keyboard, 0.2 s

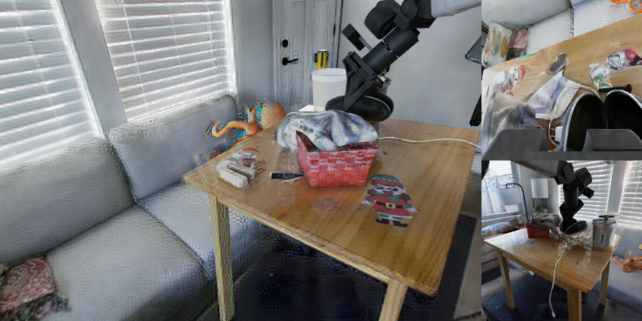R 252 229 680, -68 71 17, 62 44 65, 8. Camera 328, -3 47 88, 100 7 0

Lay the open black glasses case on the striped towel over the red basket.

> a6 r18 s6 e1 x8
